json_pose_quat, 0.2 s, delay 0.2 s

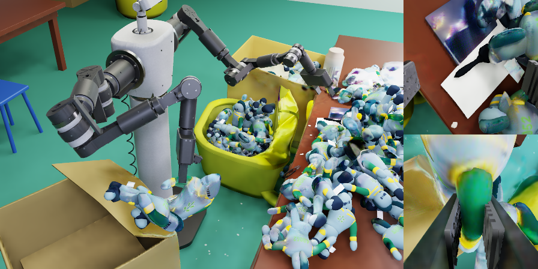R 438 -643 942, 4 -38 -93, 43 -83 36, 14. L 786 346 795, 54 24 -81, 74 -58 33, 80. Camera 824 -1538 1767, -28 78 -56, 94 34 0
{"right": {"position": [0.438, -0.643, 0.942], "rotation": [0.192, 0.956, 0.220, -0.023], "gripper": 0.014}, "left": {"position": [0.786, 0.346, 0.795], "rotation": [0.028, 0.834, 0.456, 0.309], "gripper": 0.080}}

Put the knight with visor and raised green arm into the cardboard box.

{"right": {"position": [0.232, -0.734, 0.867], "rotation": [0.146, 0.969, 0.065, -0.190], "gripper": 0.000}}
